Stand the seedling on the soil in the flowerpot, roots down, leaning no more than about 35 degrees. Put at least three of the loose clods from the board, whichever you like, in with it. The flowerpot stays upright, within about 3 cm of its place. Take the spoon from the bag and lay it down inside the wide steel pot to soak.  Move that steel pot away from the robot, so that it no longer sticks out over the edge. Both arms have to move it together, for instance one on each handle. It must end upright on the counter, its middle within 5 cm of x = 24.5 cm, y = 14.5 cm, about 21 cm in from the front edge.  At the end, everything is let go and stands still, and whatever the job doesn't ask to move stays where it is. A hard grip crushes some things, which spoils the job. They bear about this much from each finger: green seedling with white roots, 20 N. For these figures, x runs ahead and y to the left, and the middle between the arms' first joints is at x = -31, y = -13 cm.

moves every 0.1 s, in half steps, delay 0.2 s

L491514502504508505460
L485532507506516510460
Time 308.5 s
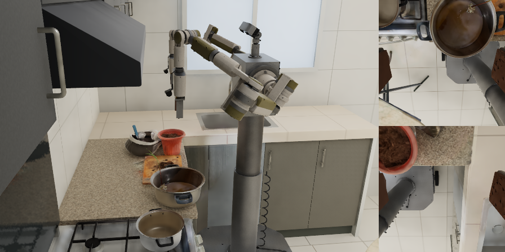C520 R471636796500600498491502600084 L486619607498600502491498600084

L471562509512530521477
L455588512520544530491
L456600513524550535500
L460604515526554538500
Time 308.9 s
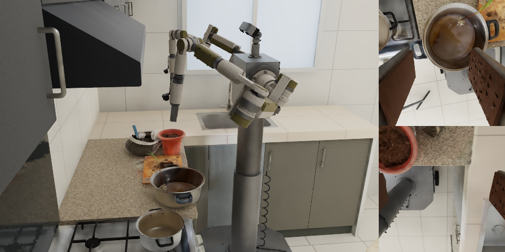C520 R471636796500600498491502600084 L479627609485598511509490599043

L470612520525552536500
L475618523524546532500
L491626536523548530500
L503634544524550532500
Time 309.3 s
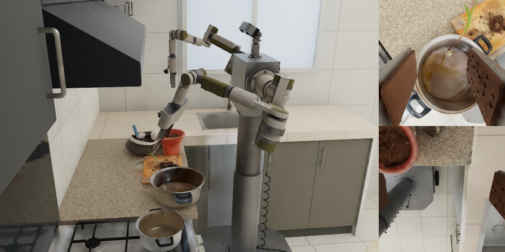C520 R471636796500600498491502600084 L470645612467587536548483586041

L511628551524548532500
L514612554524546529500
L514568532514528514500
L505560535508514506500
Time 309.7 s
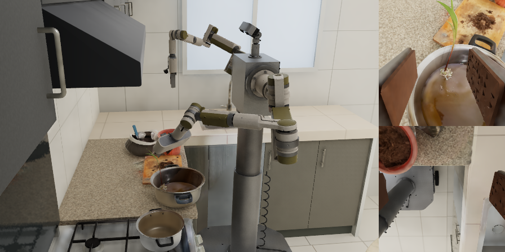C520 R471636796500600498491502600084 L467673622464567566584491554041

L497578549508514509500
L499568545505512506500
L501550538505510503500
L505524525503506500500
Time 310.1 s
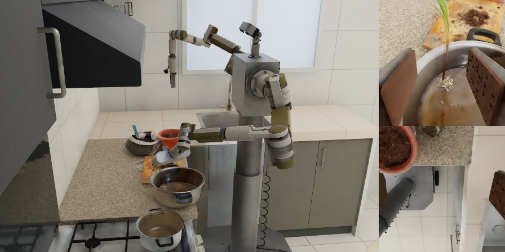C520 R471636796500600498491502600084 L466688628468559574590495543041

L507508512
L506502508
L508502509
L508504509
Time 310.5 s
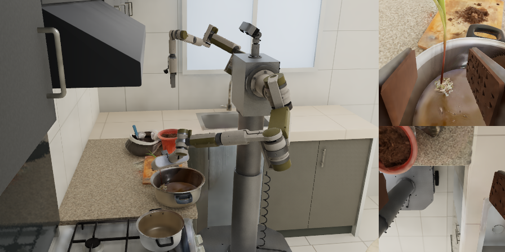C520 R471636796500600498491502600084 L466692631469558575591496541041

L508504506
L504502505
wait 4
L497508513500500500477
L493516526500500500477
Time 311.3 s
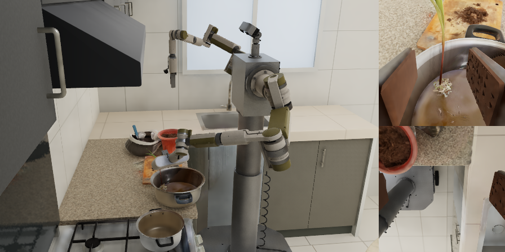C520 R471636796500600498491502600084 L466692632470558576591496540041

L489524540500500500492
L486530546
L489530543
L490526537
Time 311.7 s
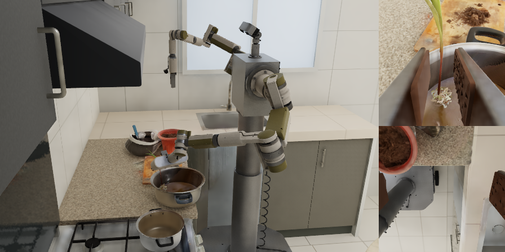C520 R471636796500600498491502600084 L464696638469558576591496540019

L492522530
L493518526
L496510514502500499488
L500502506500500500488
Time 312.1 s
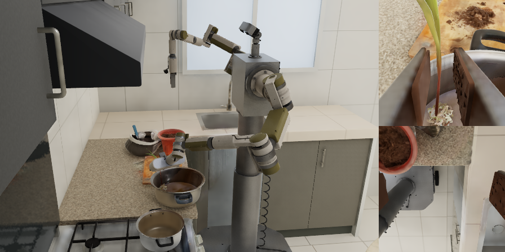C520 R471636796500600498491502600084 L462701645469558576591496540018

hold
hold
L500484500
L500466500
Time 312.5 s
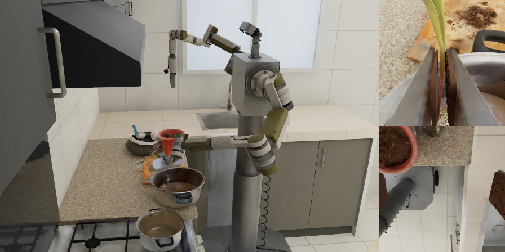C520 R471636796500600498491502600084 L461702646469558576591496540005

L500434500
L499406498
L496394498
L494392500
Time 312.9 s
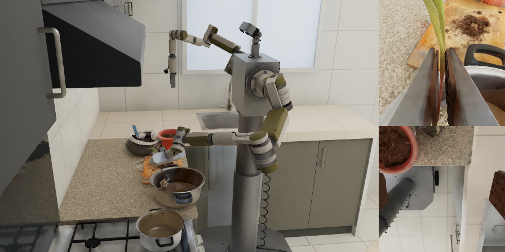C520 R471636796500600498491502600084 L462692647470558576591494540005

L498402523
L499414545
L502446546
L501476538
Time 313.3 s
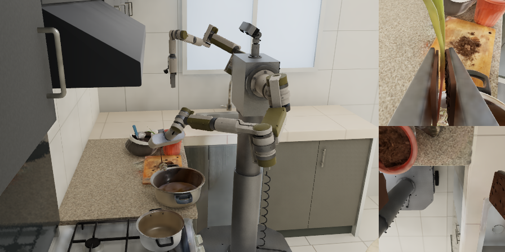C520 R471636796500600498491502600084 L461671650469558576591494541004

L501492523
L501498507
hold
hold
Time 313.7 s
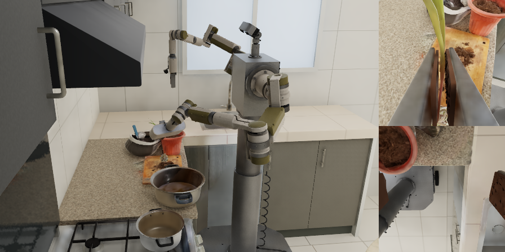C520 R471636796500600498491502600084 L462666657470558576591495540004

R493506498500516500460 L500500521
R486510499500532500460 L502500543500502500500
R471520496502564499479 L504498586
R458530493502592499493 L504498620500504500500
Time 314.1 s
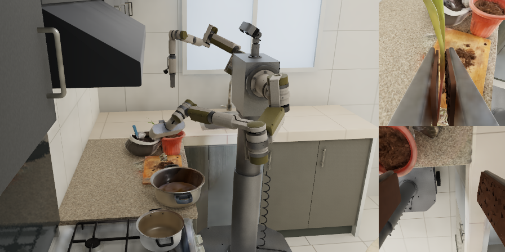C520 R470636796500600498499502600056 L461666659469558576591495541004

R454536492500600497500 L510498640501508502500
R452536493499602498500 L509498641501506502500
R451538491502604499500 L509498644
R452536493500606497500 L509496641500506500500
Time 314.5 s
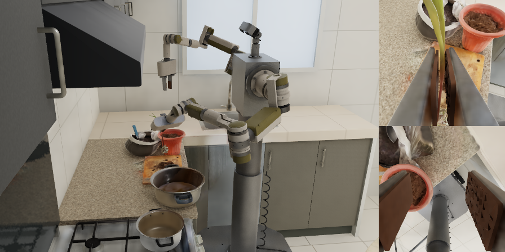C520 R463641795500600499556501583043 L462665681471557576592495539004

R453536490500604497500 L511496644500508500500
R454536492502604499500 L509498641
R445542491502604499500 L508498640501506502500
R437548490500604497500 L509496641501506502500
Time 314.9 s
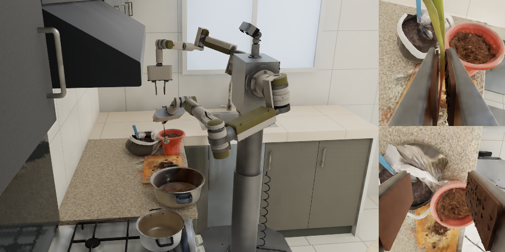C520 R452649793500600500599500514043 L462664710473557577593495536004

R436548489500604497500 L509496641500504500500
R437548487502604499500 L512496642500506500500
R436548489500606500500 L511500637
R436548489500606500500 L511502629500506500500
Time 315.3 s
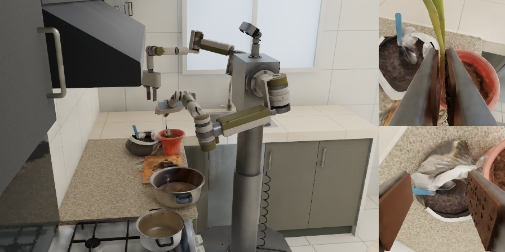C520 R436659791501600500570499428043 L463664744475557578594496533004

R441550489500604497500 L507524586
R444550487500604497500 L503542547
R450554490502604499500 L505550522
R457560492500604500500 L501552504
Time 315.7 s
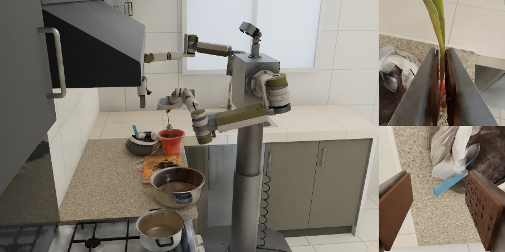C520 R423670790501600499493500400043 L464668765478557579595495530004

R468566493499600498500 L501540502
R476572494500596497500 L500530500
R489552496500566497500 L500514500
R496532498500538500500
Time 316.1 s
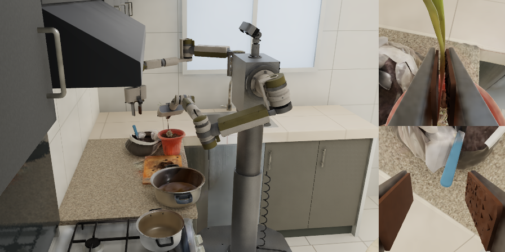C520 R414681788501600499430500429043 L464677767478558579595495531004

R497516500500518500500
R501506502
hold
hold
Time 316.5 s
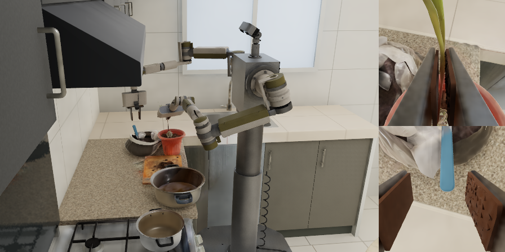C520 R412689788501600499409500458043 L464678767478557579595496530004

hold
R497514497 L500500500500500500536
R495530494 L502500499500500500536
R495546491 L506486482500500500515
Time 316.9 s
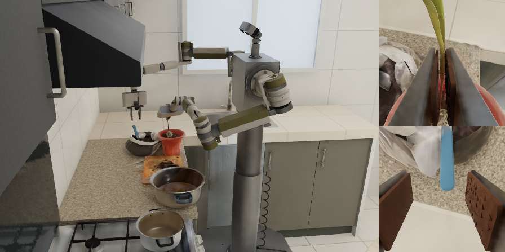C520 R412689788501600499409500458043 L464678767478557579595496530004

R495554488 L507474465
R499550493 L512464443
R500544494 L514458423
R500536497 L507470400496492493500
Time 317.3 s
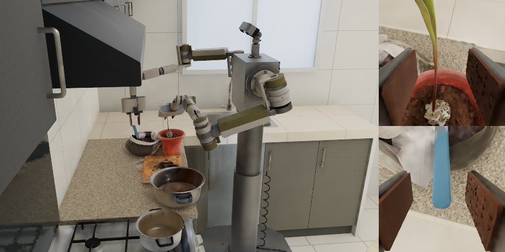C520 R411698786501600498409500458043 L466676764478557579595495530040

R502530499 L503482388493484488500
R500516500500502500460 L497498369489478483500
R500506500500502500460 L497510354486474480500
R500502500500500500480 L493512349485472479500
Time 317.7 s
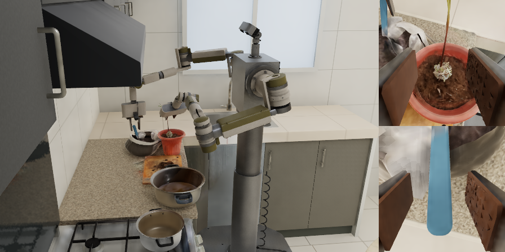C520 R411706786501600498409500458032 L469670741477562575592490538040

R500500500500500500483 L493514349486474478500
R500500500500500500483 L492514347488474479500
R500500500500500500483 L491514346485472479500
R497482500 L489514347485472479500
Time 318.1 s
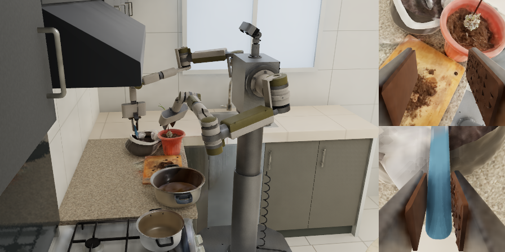C520 R411706786501600498409500459018 L468673709474574562580480557040

R496466501 L492512350488472479500
R495446497 L492514347486472478500
R498434494 L492514347485472479500
R508420485494500500490 L498516351485472479500
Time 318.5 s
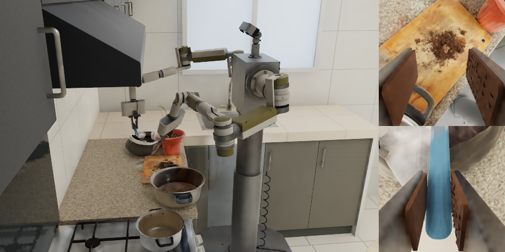C520 R410703786501600499409500459018 L467676680476583550565476572040

R519410476489500496490 L503518348486472478500
R528422453488500495490 L513522353486470478500
R534436432485500494490 L520526358485470476500
R539462407485498494490 L531532362483466473500
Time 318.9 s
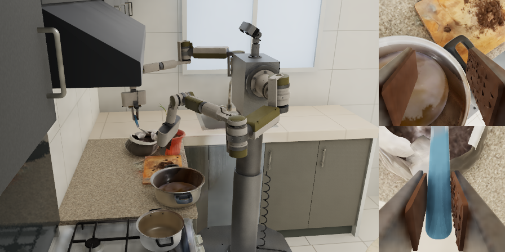C520 R413687782503600495409501458018 L468680648483592536545475586040

R536484394485500494490 L539536369480462470500
R537496388486500493490 L547538375480462470500
R537500391488498495490 L552540378480462470500
R527500420491498495490 L554542387481464469500
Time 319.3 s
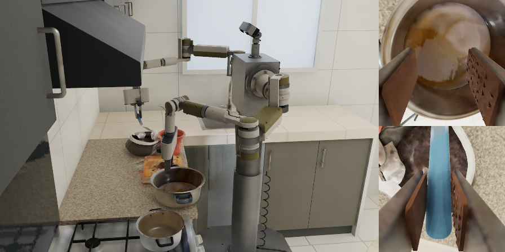C520 R422678761508598482409500459018 L475687614497598518512483598040

R517500449495500497490 L554542390483464470500
R508500475 L538530424486476480500
R502500496 L524518454493486488500
L512508480498492494500
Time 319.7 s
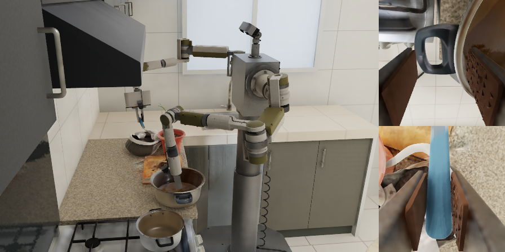C520 R426678745511597476409500459018 L486696590516599506484497599040

L502502496
hold
hold
R510504481
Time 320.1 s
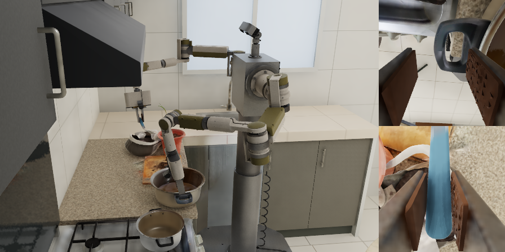C520 R426678745511597476409500459018 L489698586520598505479500598040

R520506465498502501490
R539512428496502501490
R555518397493504501490
R564522384493504501490
R569522380494502502490
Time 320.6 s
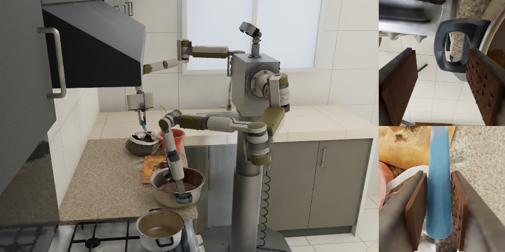C520 R432680734510596473408498461018 L489698586520598505479500598040

R569522377494504502490
R569522377493504501490
R570522378493504501490
R571522376494504502490
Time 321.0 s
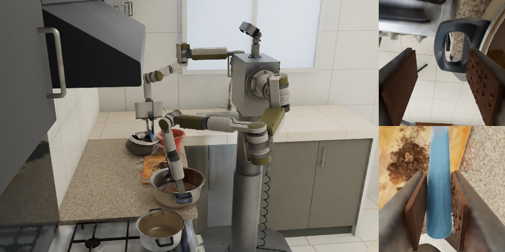C520 R446684707507594468406495466018 L489698586520598505479500598040

R571522376494502502490
R574522373493502501490
R574522373493504501490
R571522376494504502490
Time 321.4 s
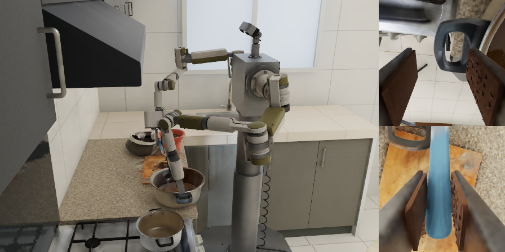C520 R460689681504593463405492469018 L489698586520598505479500598040

R572524374493504504490
R571526376491504502490
R555548407
R540566438497500500490
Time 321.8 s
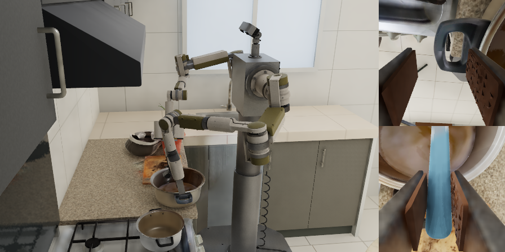C520 R474694654500591458404488474018 L489698586520598505479500598040

R524578464
R513588484
R509582492
R508570494
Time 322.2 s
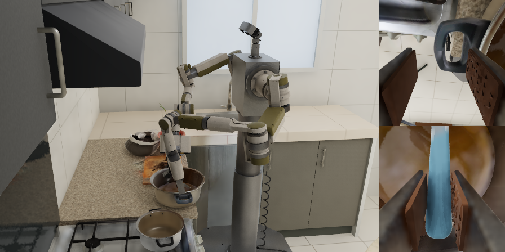C520 R480708642499590456404487475018 L489698586520598505479500598040

R504554499
R504540502
R500520500
R502504499
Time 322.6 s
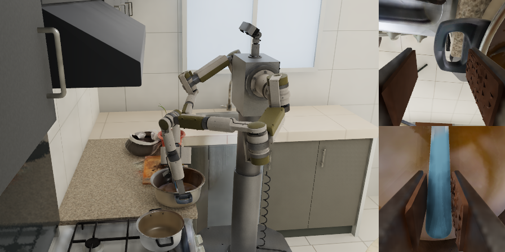C520 R481721641500590456404487475018 L489698586520598505479500598040

hold
hold
hold
R501500502500500500521
R500500500500500500521
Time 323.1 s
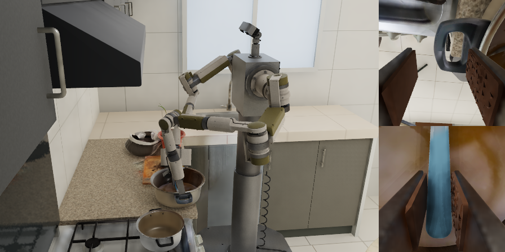C520 R481723641500590455404487475018 L489698586520598505479500598040

R500480503500500500511
R501456504
R494432508
R495412509
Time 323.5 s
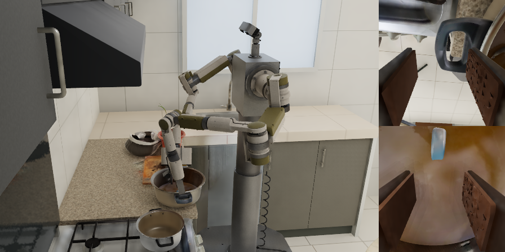C520 R482720641500590456404488475038 L489698586520598505479500598040

R494418521504492507500
R493430529506482510500
R493456542513454525500
R493480550521430540500
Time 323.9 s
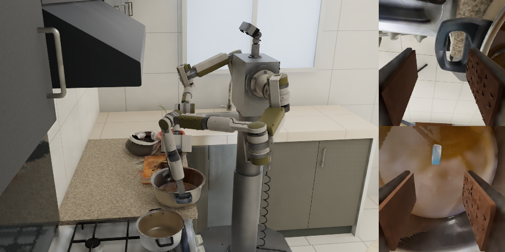C520 R481704644500590457406486470038 L489698586520598505479500598040

R495490556523424540500
R496496564525424542500
R496500564522424542500
R497502562523424540500
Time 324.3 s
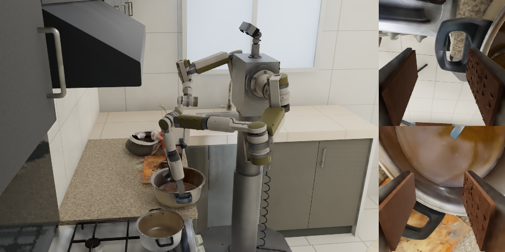C520 R481700654494595469434473430038 L489698586520598505479500598040

R496502564523426540500
R499500564522428539500
R500502550516450528500
R503502529510470515500
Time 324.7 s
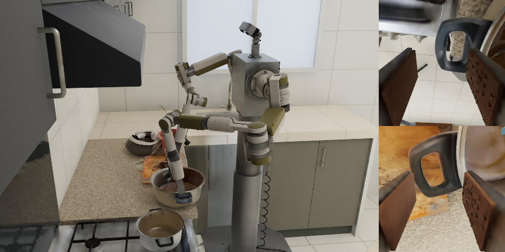C520 R479699670476595479503479402038 L489698586520598505479500598040

R500502516505484506500
hold
hold
hold
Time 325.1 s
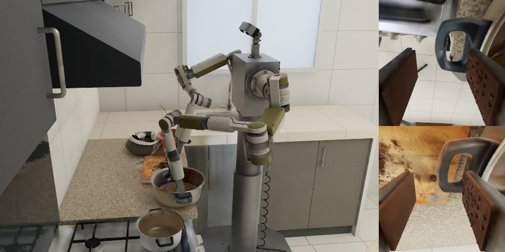C520 R479699676470593480525487404038 L489698586520598505479500598040

hold
R495514494500502500491 L506516500500502500489
R488528489500502500491 L508530501500502500489
R487540485 L513542503
R484548484 L514550501
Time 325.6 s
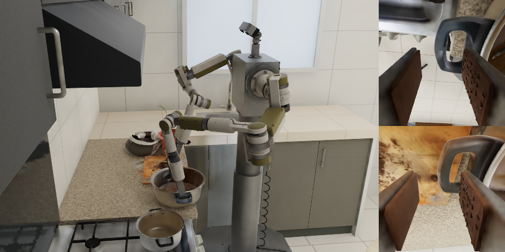C520 R478701676470593480524487404031 L489700586520598505479500598032

R487546487 L514546501
R489540491 L513540503
R491534492 L510534502
R492530494 L508530501
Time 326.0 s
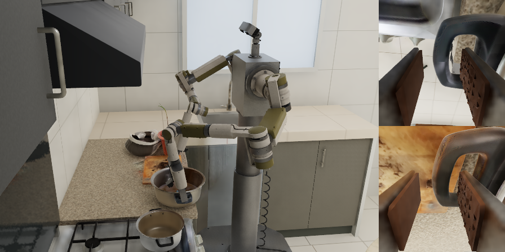C520 R474711673470593480524487404030 L492709586520598504479500598030

R497516497500502500470 L504516499500502500470
R500504500500502500470 L503506500500502500470
R500500500500500500483 L500500500500500500484
R500500500500500500482 L500500500500500500484
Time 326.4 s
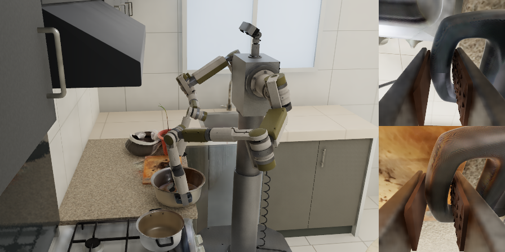C520 R473715671470593480523487404018 L493714587520598505480499598017

R500500500500500500482 L500500500500502500483
hold
R497486500 L497486500
R494470500 L496470498
R473470499 L469470497
R452476499500504500490 L442478496498504501490
R439486499501504502490 L425488498498506501490
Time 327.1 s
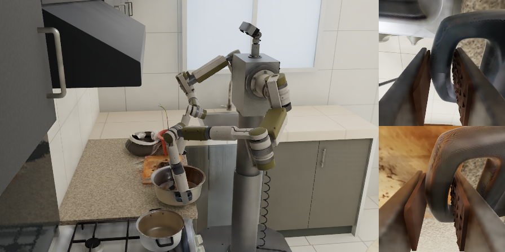C520 R472712671470593480523487404018 L492711587521598505480500598017

R432494497500506503490 L417496497500508500490
R431496498498506501490 L415500498500508500490
R431498498 L416500500500508500490
R431498498501504502490 L414500497500508500490
